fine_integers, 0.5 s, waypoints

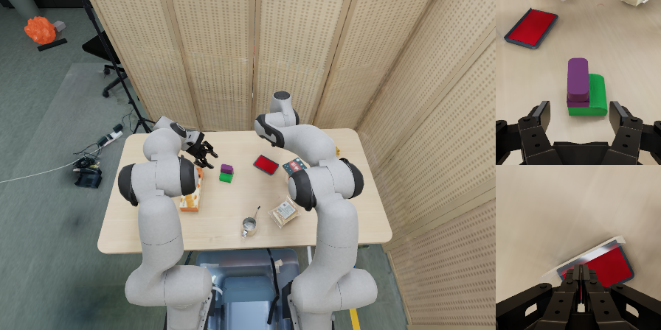R 704 -110 141, 0 0 -100, -88 -48 0, 1. L 602 200 111, -16 -70 -70, -97 22 0, 59. Camera -91 18 1186, 53 0 -85, 2 -100 1
70410,-10980,14079,26996,-16044,-18,134,60250,20040,11075,15237,-19106,6407,5860

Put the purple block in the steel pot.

72959,-12918,11079,26843,-16206,-67,0,59799,18028,8075,15236,-19146,6387,5853
